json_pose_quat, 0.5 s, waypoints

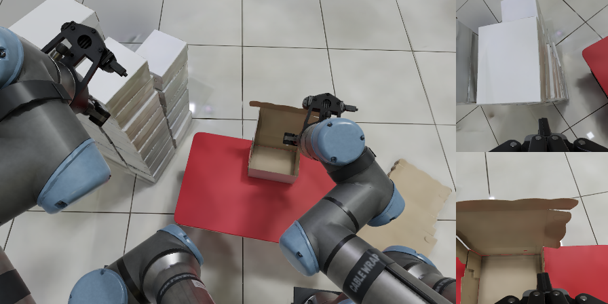R 414 -157 178, 46 -4 -89, -8 -100 1, 2. L 333 298 393, 44 12 -89, -44 -83 -34, 0. Camera 25 16 886, 43 3 -90, 11 -99 2
{"right": {"position": [0.414, -0.157, 0.178], "rotation": [0.012, 0.971, -0.040, 0.235], "gripper": 0.002}, "left": {"position": [0.333, 0.298, 0.393], "rotation": [0.123, -0.936, 0.262, -0.202], "gripper": 0.000}}

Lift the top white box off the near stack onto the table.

{"right": {"position": [0.437, -0.086, 0.300], "rotation": [-0.031, 0.918, 0.283, 0.275], "gripper": 0.000}, "left": {"position": [0.342, 0.351, 0.394], "rotation": [0.124, -0.935, 0.262, -0.203]}}
